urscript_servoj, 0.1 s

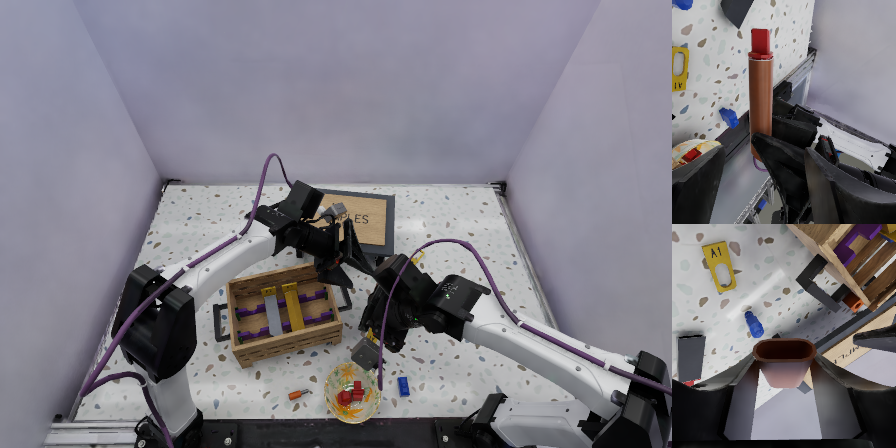R joints 48 72 59 -49 -3 -103, 228 -87 165, 26 38 -89, 41 78 46, 41. L joints -34 105 87 -36 44 -47, 281 -46 207, -4 -81 -58, -1 -58 81, 62. Camera -110 21 871, 62 -2 -78, -2 -100 2
servoj([0.8425, 1.2612, 1.0255, -0.8515, -0.0492, -1.7947]) # right
rq_move(134) # right
servoj([-0.5907, 1.8395, 1.5264, -0.6274, 0.7721, -0.8162]) # left
rq_move(72) # left

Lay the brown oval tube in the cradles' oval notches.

servoj([0.8447, 1.2460, 1.0502, -0.8148, -0.0722, -1.8117]) # right
rq_move(255) # right
servoj([-0.5768, 1.8582, 1.5275, -0.6056, 0.8181, -0.8075]) # left
